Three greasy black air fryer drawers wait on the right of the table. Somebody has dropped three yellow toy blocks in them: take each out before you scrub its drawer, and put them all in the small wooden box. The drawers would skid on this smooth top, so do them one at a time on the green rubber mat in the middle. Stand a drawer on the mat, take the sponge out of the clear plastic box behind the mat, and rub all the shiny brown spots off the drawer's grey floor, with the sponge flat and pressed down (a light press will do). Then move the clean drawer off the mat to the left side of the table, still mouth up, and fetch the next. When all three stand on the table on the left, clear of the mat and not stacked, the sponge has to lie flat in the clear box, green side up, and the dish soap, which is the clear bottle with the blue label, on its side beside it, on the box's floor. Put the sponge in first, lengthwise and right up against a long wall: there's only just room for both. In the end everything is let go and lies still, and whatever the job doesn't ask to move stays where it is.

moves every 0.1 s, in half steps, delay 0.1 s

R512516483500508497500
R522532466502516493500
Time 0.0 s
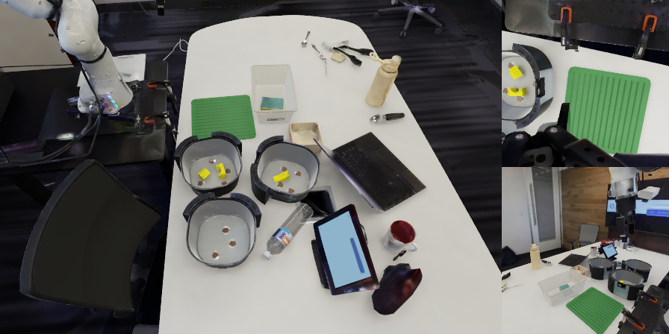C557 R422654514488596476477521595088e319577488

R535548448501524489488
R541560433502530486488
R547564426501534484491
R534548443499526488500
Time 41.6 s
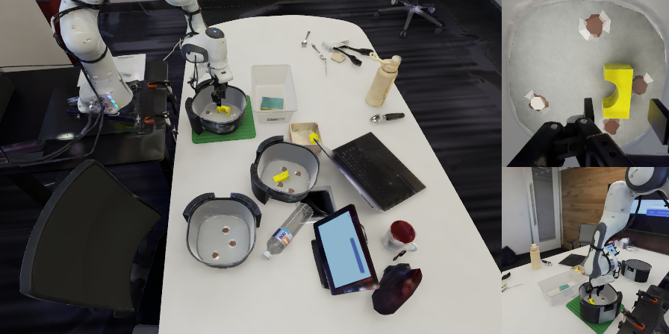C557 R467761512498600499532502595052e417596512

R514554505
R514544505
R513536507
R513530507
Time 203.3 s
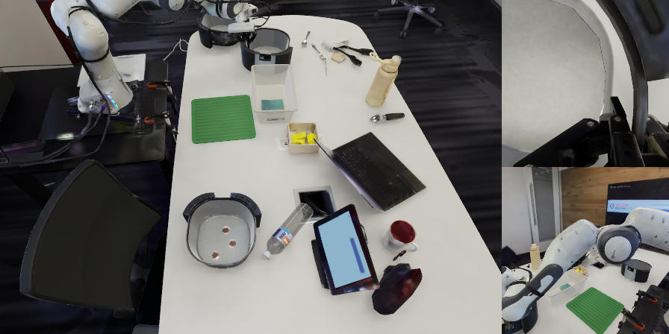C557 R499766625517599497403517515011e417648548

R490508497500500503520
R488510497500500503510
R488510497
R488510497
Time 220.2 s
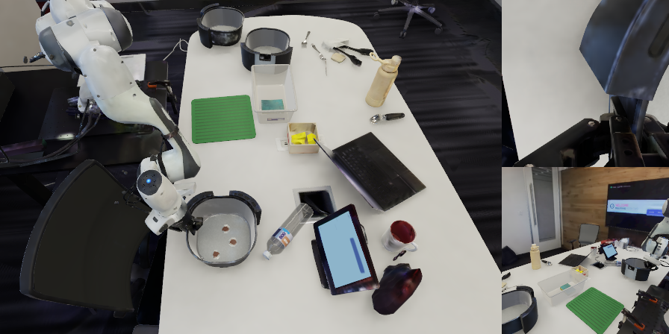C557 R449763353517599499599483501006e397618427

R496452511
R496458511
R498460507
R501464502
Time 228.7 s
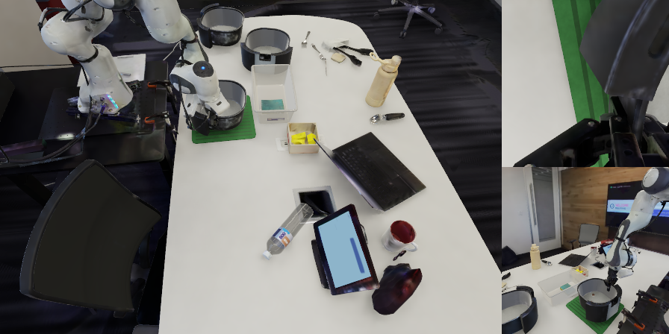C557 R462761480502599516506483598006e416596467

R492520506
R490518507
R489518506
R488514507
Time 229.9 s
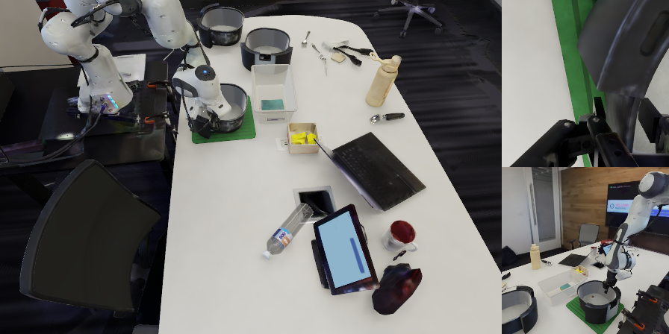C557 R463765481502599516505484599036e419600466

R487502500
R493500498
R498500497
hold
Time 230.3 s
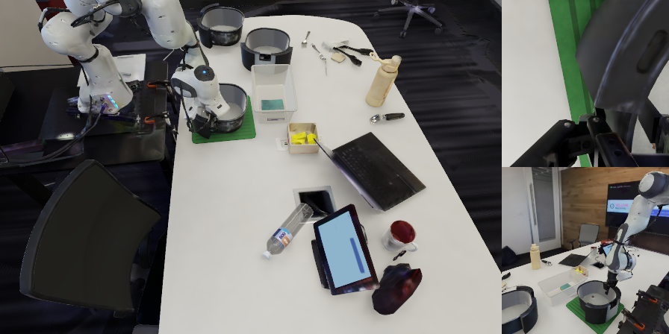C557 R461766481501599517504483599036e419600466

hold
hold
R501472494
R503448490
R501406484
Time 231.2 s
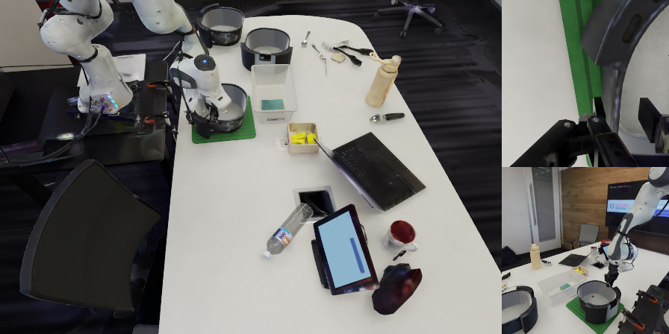C557 R463750478500599516503484599036e409589469

R539434541496502498507
R550462552499502498505
R565484561497500500507
R579496560497500500507
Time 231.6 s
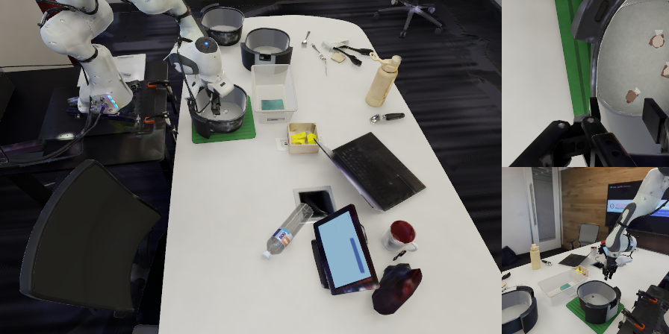C557 R467739482500599514502486599043e402581475

R591504556496500498507
R575510541
R576516543497502500508
R580520545497502502508
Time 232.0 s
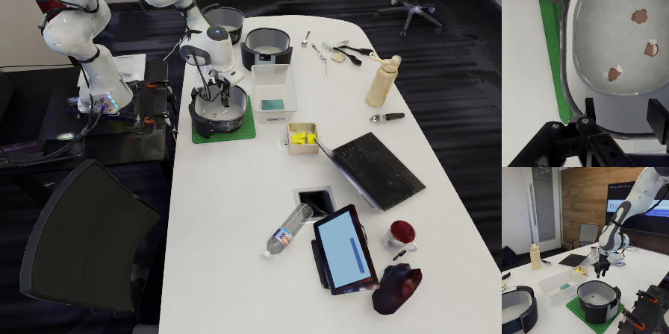C557 R477736490501599512501488599051e404582480

R592522550497500502506
R577522544
R580522545498500501507
R583524545497500500507
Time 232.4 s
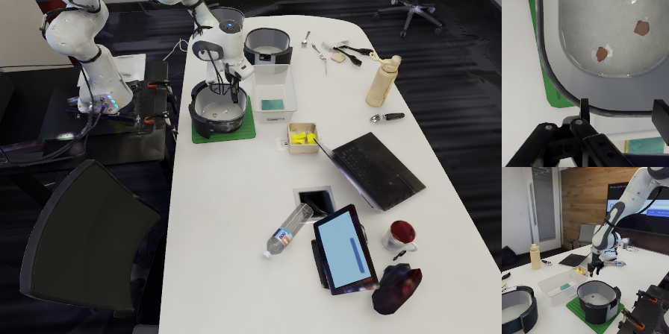C557 R486736496501600509500491600059e409585483

R592524550496500501506
R577524544
R579524547498502501508
R583526549496500501508
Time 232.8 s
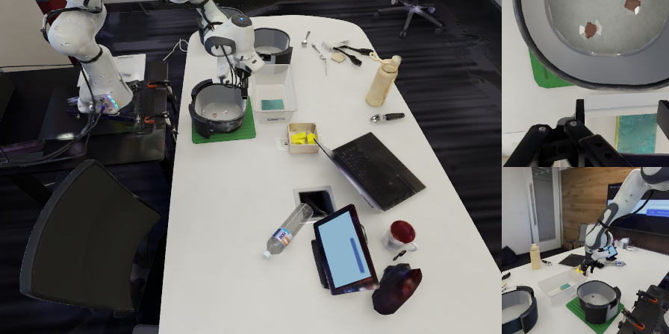C557 R495736502501600507499493600065e414589487

R592526553496500501507
R575526545
R578530549497500500507
R582534548496500501508
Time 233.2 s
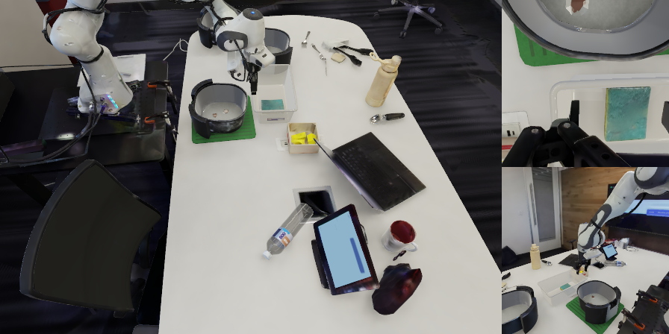C557 R506736509501600505497496600073e419594491

R592536553496500501507
R575536545
R575554545498500501506
R573570542497500502506
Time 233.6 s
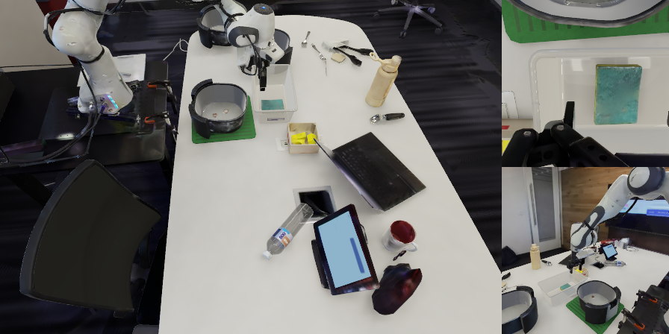C557 R514736515501600502496498600081e423599494

R578584546496500501505
R564576537
R550588532
R537592522
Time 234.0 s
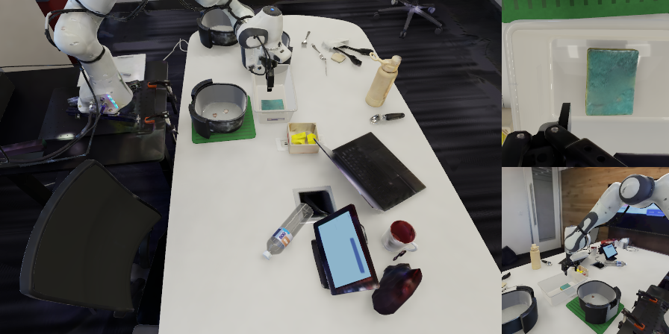C557 R522742520500600500495500600087e429607498

R531592514
R528586514
R525578513
R523568513
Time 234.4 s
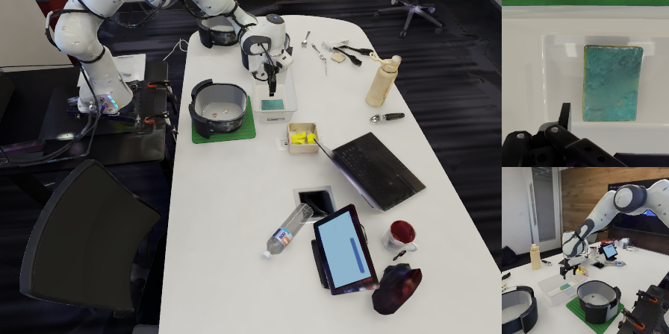C557 R524751521499600500495500600087e432615499

R520560513
R517554512
R516550511
R516550511
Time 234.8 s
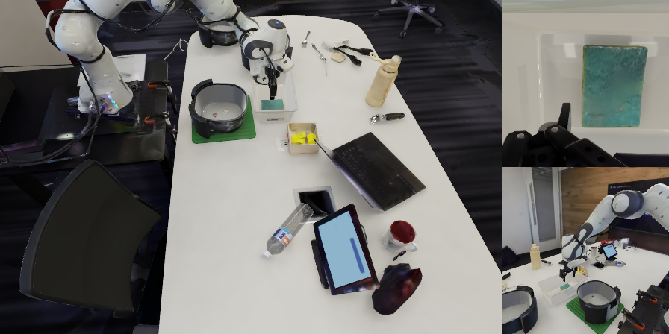C557 R525757521498600500495500600087e434620500

R516550511
R514548512
R514544512
R513538510
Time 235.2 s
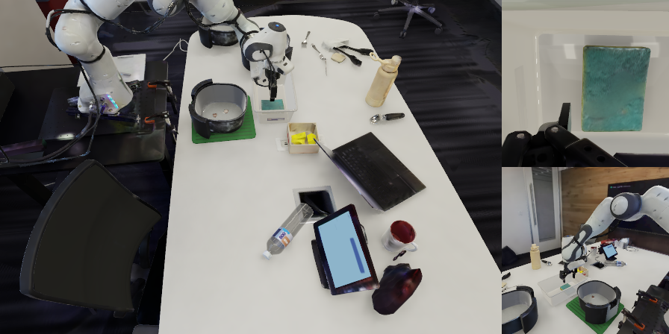C557 R525759521498600499495500600087e435621500

R513534510
R513532510
R513530510
R513530510
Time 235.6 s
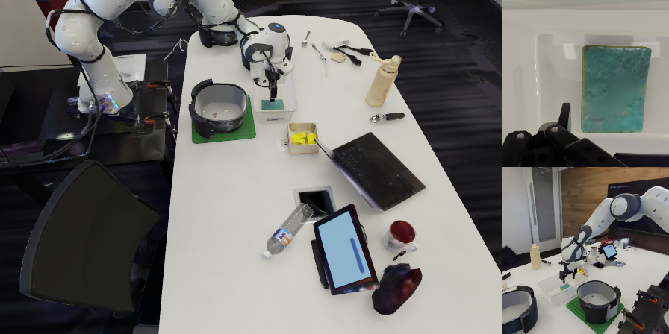C557 R525759521498600499495500600087e435622500

R509528508
R508522507
R505512504
R504502499
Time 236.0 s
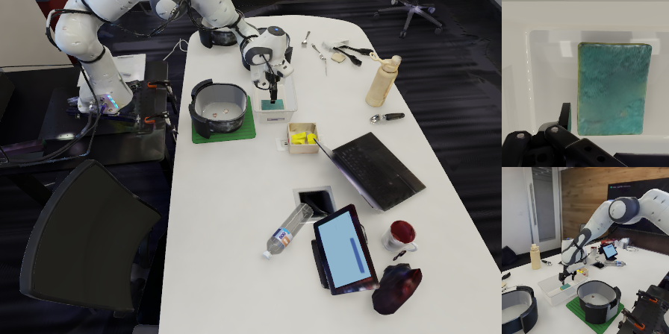C557 R526764522500600500496500600087e436625500

R502494499
R499492498
R497494500
R494496499
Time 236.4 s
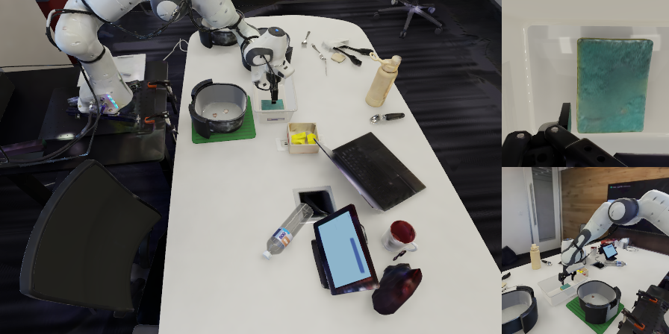C557 R528764522501600500496500600087e436626501

R494496499
R494496499
R494496499
R494496499
R494496499
R496518498
R496540498
R498558497
R502570499
R508560501
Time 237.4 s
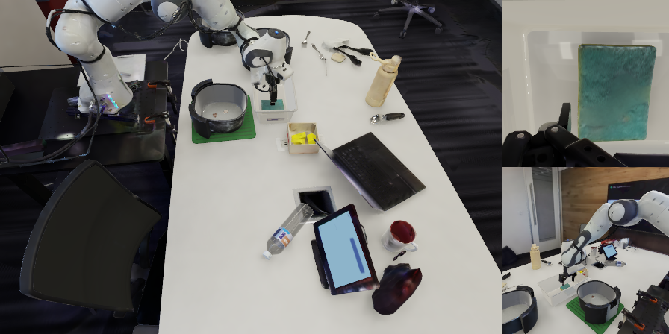C557 R526767522499600500496500600087e437628501

R517556502
R520550503
R521546504
R520538503
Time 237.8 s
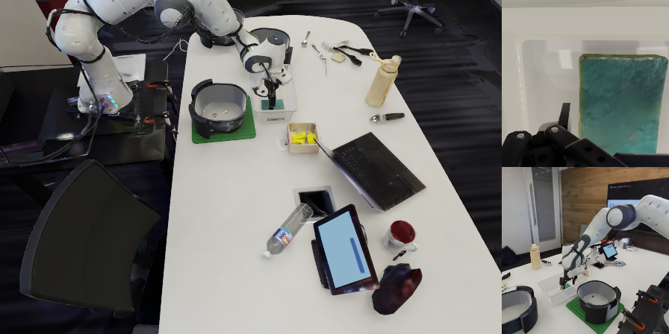C557 R525773522498600500497500600087e438633501

R518536504
R518534504
R518534504
R517534502
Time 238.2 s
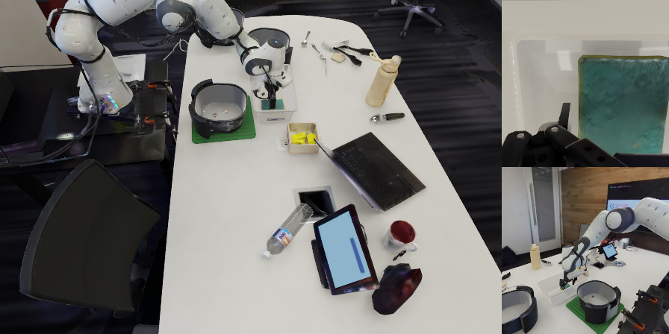C557 R525776522498600500497500600087e438636501

R517536502
R517530502
R515526503
R515520503
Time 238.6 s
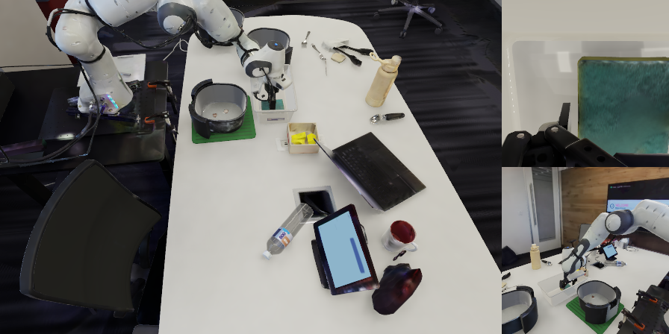C557 R525779522498600500497500600087e439638501

R514516502
R514514502
R514514502
R511514501500498497460
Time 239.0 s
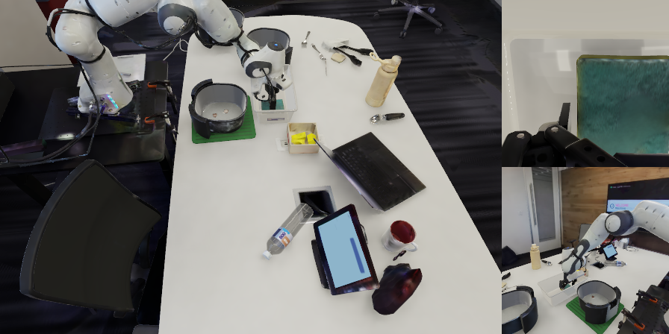C557 R526779522499600500497500600087e439639501

R508512501499498498460
R506508501500498500460
R503504500500498500460
R499508498500500500460
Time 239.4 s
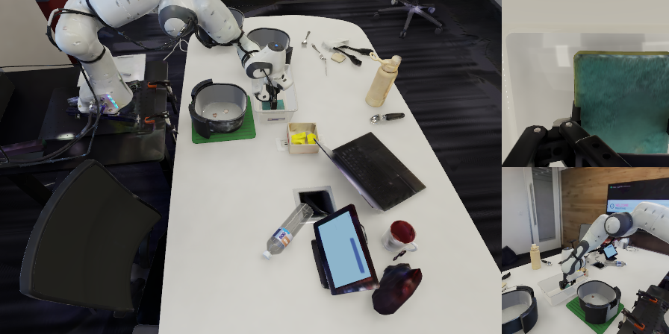C557 R528780522500600500497500600070e439640502

R496506498500500500460
R496506498500500500460
R496506498
R496506498
R496504498
R496504498
R496504498
R496504498
R496504498
R496504498
R496504498
R496504498
R496504498
R496504498
R496504498
R496504498
R496504498
R496504498
R496504498
R496482498
R496462498
R496426498
R496390498
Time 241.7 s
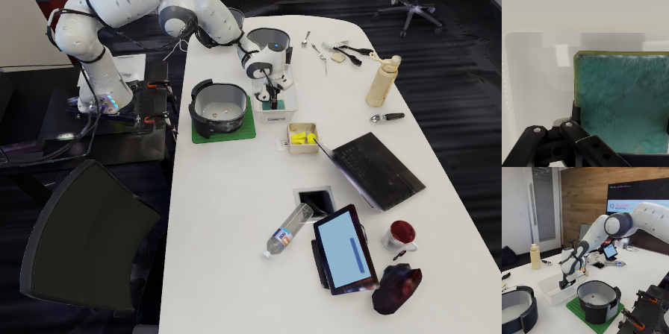C557 R528780522501600500497500600071e439640502

R492348499
R483318498
R472348496500500507490
R451346495500500510490
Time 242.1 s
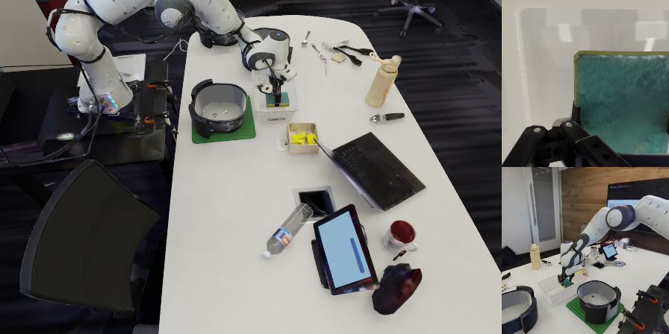C557 R533763522504600500496501600071e437629501

R434348493502500509490
R410368488502500509490
R388386483502502509490
R371404481505502509490
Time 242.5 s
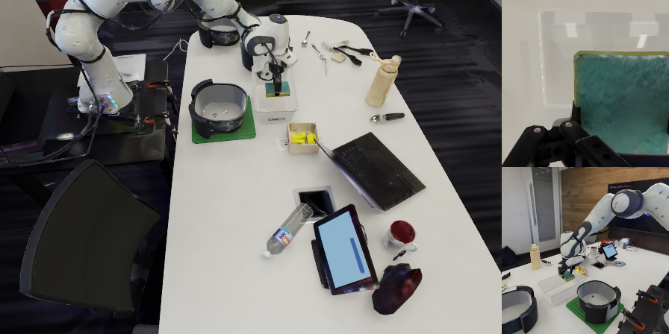C557 R530750521504600498496502600071e433617501

R361430481503502508490
R360446482504502505490
R358456483505502504490
R385462488
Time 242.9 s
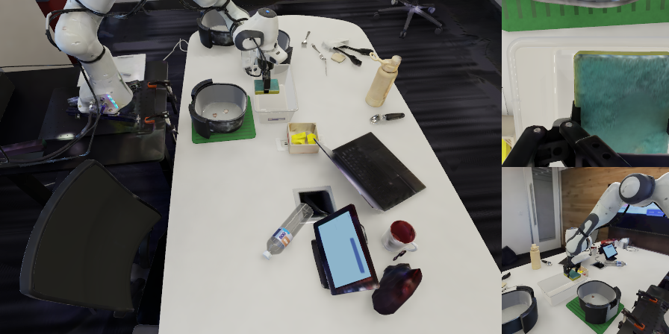C557 R516744518501600498495502600071e427605499

R386462487
R385460485
R377460484
R396460487
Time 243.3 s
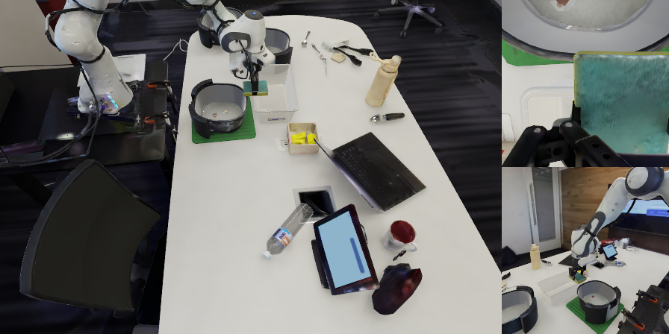C557 R503744515500600499495501600071e422598498

R393460486
R391460486
R381462483
R399462487
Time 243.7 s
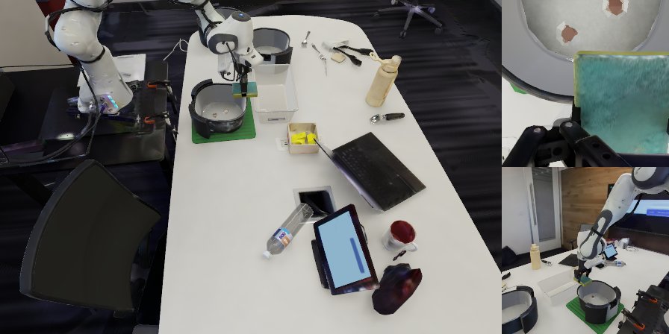C557 R492744513500600499496501600071e417592496

R399462484
R405462485
R407464484
R414464483
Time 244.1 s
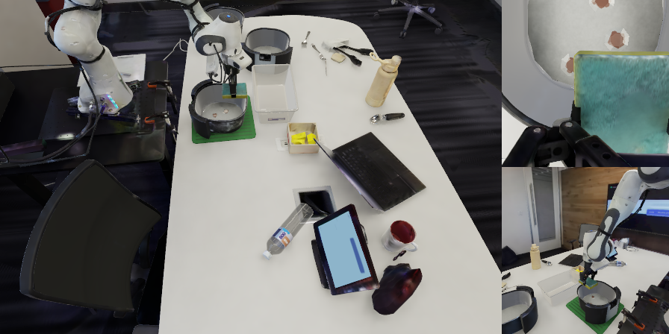C557 R481743511500600500496500600071e412588496

R423466486
R435466487
R443466488
R451468489
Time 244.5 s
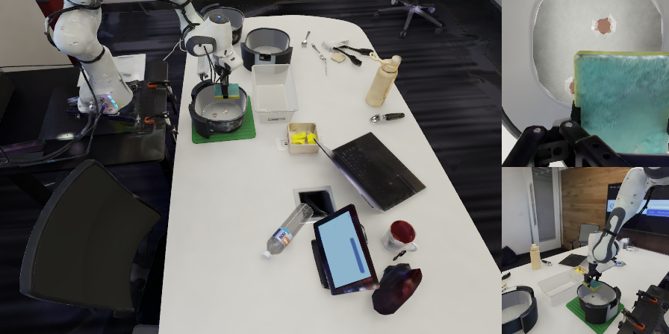C557 R473743509500600500496500600071e409585495

R454468490
R457470490
R457470490
R460470491
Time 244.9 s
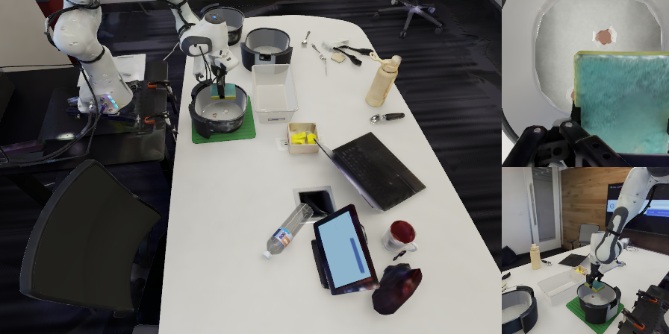C557 R469743509500600500497500600071e407583495

R467470490
R473472491
R477472493
R480472493
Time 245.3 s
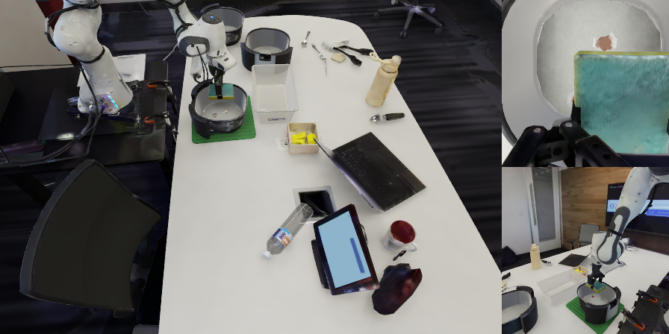C557 R467742508500600500497500600071e406583495

R480472493
R480472493
R482474496
R489478499
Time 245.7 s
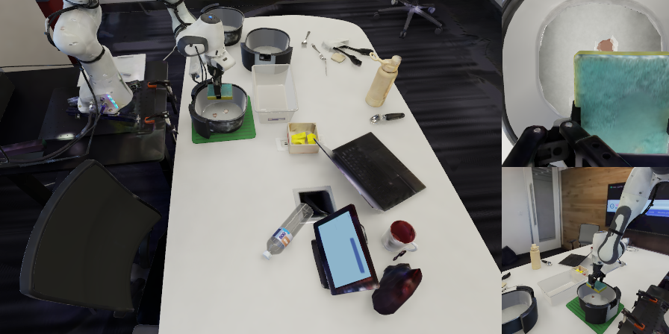C557 R465741508499600500497500600071e405582494

R494484502
R500492503
hold
R501504502
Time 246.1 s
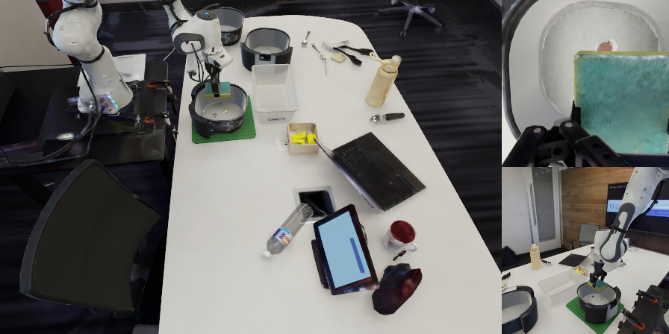C557 R464738507501600500496500600071e402579494

R503506500
R503506500
R503506500
R501506502
R501506502
R503506500
R504504502
R504504502
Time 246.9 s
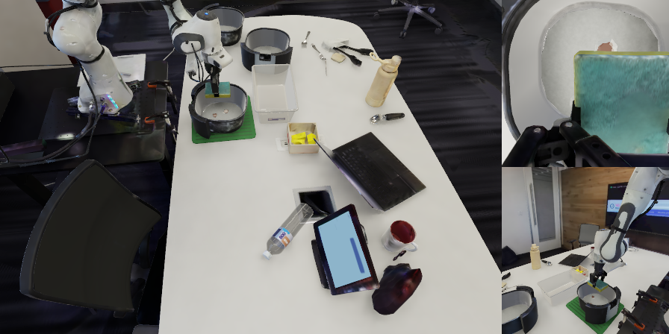C557 R464739507500600500496500600071e402579494

R506502501
R504500502
hold
hold
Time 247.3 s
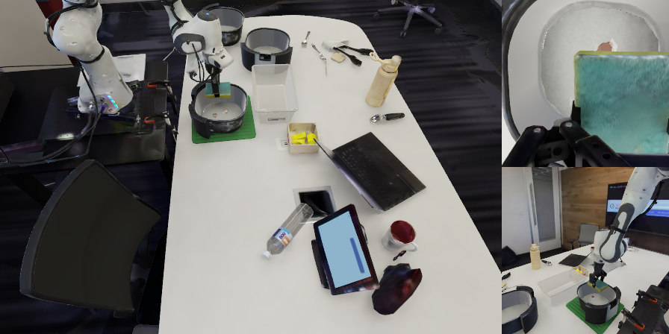C557 R464739508500600500496500600071e402580494

hold
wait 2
R503530498
R506560495
R511586491
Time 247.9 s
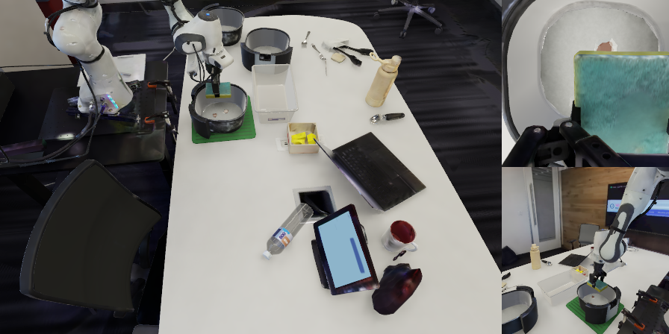C557 R464740508500600500496500600071e404581494

R514580492
R519588493
R522592493
R525598493496496495490
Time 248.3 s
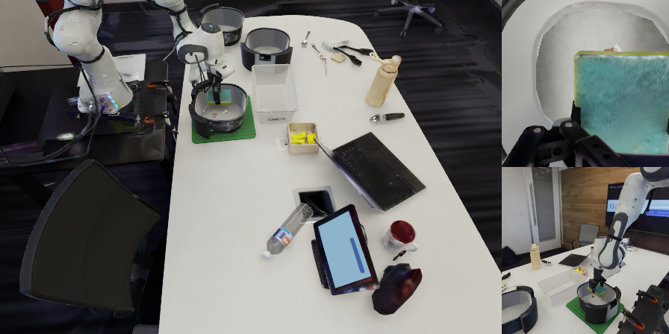C557 R465752507498600501498499600071e414589495

R522580493496496495490
R524586494496496495490
R525588493496496495490
R527598492496498495490
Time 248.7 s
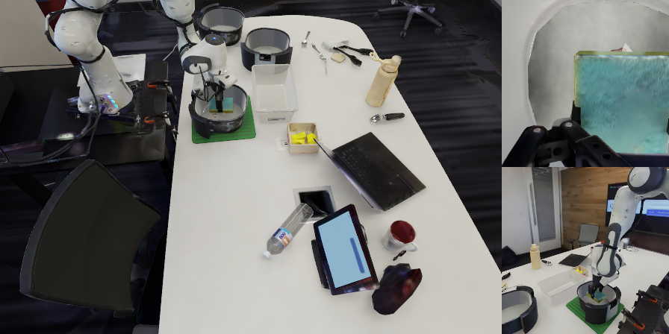C557 R466763507497600501498499600071e421597496

R522580493498498494490
R518568494498498494490
R515556493498498494490
R512536493498496494490
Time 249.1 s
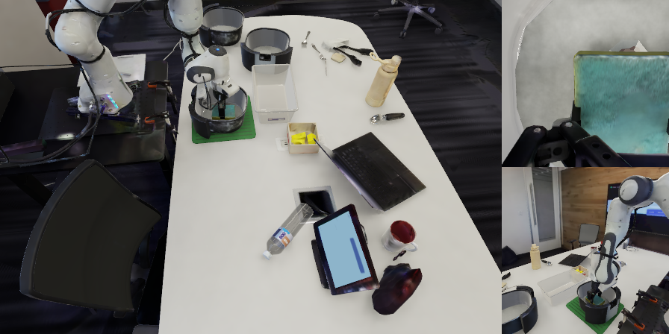C557 R467774506497600501498499600071e428606497

R511520494498496494490
R506522495498496494490
R502532496496496495490
R483532501496496495490
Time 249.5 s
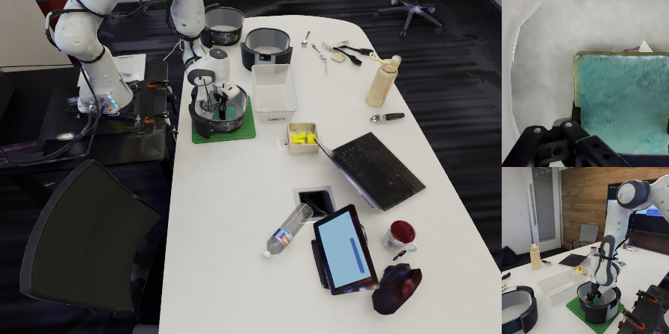C557 R468776506497600501498499600070e430609497

R462532507496496495490
R443530511496498495490
R423530514
R405530518
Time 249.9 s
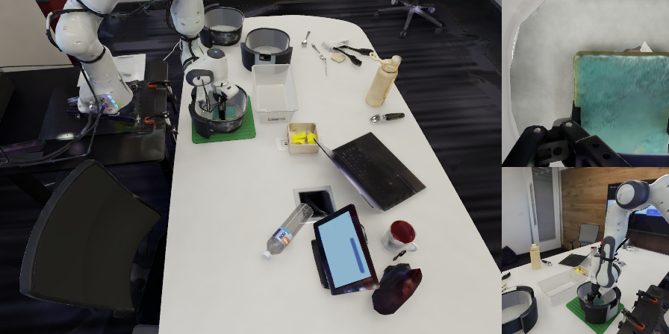C557 R468776507501600500496500600070e429609500

R387530521
R395530518498502507490
R404530513499502508490
R438518502497502510490
